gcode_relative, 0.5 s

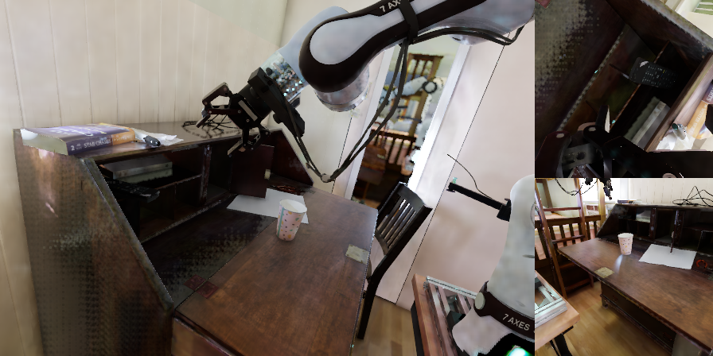R 662 112 307, 60 21 -77, 60 52 61, 88. Camera 353 587 434, 32 -89 -33, -91 -39 16

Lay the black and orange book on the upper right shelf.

G91 G1 X49.8 Y35.0 Z-8.4 A7.5 B-7.6 C-10.1 S87.8
